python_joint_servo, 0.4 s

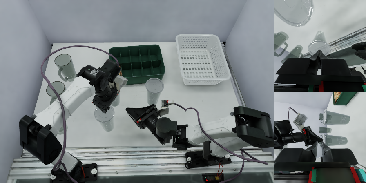R joints 75 76 25 45 44 86, 190 34 199, 86 51 -7, 1 -16 -99, 16. L joints -38 89 84 -76 -1 0, 216 139 177, 14 -11 -98, -61 -79 0, 1. Camera -181 50 928, 53 -7 -84, -12 -99 1
right.servo_j([1.304, 1.321, 0.438, 0.790, 0.769, 1.496])
right.gripper.move(0.016)
left.servo_j([-0.667, 1.549, 1.475, -1.318, -0.011, -0.008])
left.gripper.move(0.001)

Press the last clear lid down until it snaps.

right.servo_j([1.340, 1.091, 0.405, 0.542, 0.809, 1.511])
right.gripper.move(0.015)
left.servo_j([-0.669, 1.492, 1.527, -1.437, -0.014, -0.009])
left.gripper.move(0.002)
